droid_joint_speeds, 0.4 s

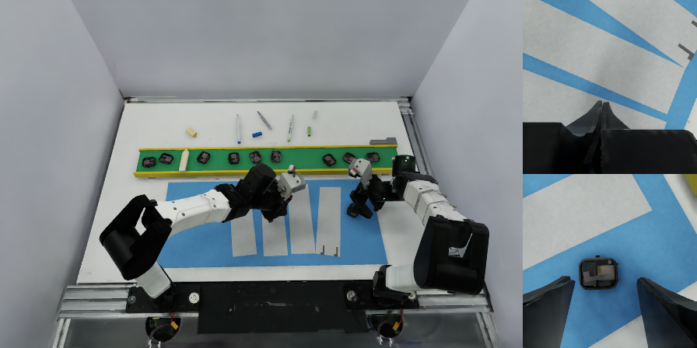R joints -11 81 44 -36 -36 -58, 274 -277 64, 36 54 -76, 82 -57 -2, 58. L joints -49 95 55 -4 19 5, 232 -42 89, 20 -72 -66, -91 -38 14, 0. Camera -162 26 962, 52 0 -86, -1 -100 -1

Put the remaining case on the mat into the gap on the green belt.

[-0.04, 0.05, -0.10, 0.11, -0.03, -0.07, 0.34, 0.00, 0.00, 0.00, 0.00, 0.00, 0.00, 1.00]
